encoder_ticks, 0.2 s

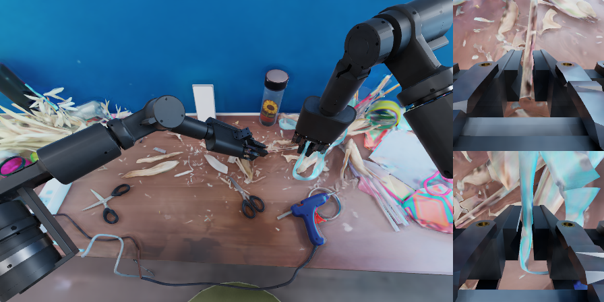R joints -30 96 64 -55 12 104 49, 566 -190 70, 18 -9 -98, -43 -90 0, 10. L joints -139 -103 143 -39 -69 44 54, 591 -70 29, 18 -75 -64, -97 -22 -2, 10. Camera 244 6 541, 55 6 -83, 5 -100 -4
1703,3139,2776,1424,2179,3232,2607,10,464,871,3680,1605,1258,2544,2663,10

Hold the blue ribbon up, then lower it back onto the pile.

1712,3135,2781,1414,2184,3246,2606,5,465,879,3684,1593,1259,2550,2654,6
